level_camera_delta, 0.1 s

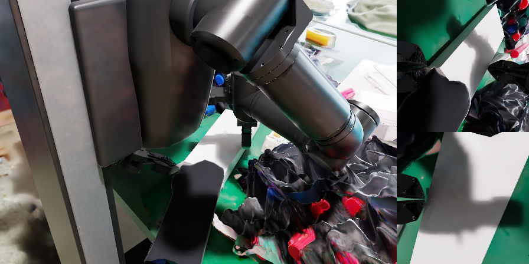R 142 675 908, 7 98 19, 8 -19 98, 0. L -65 694 830, 78 55 30, 37 -1 -93, 1. Camera 716, 0 57 82, 100 0 0

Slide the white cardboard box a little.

R497500500500498500500 L500499492499498500499
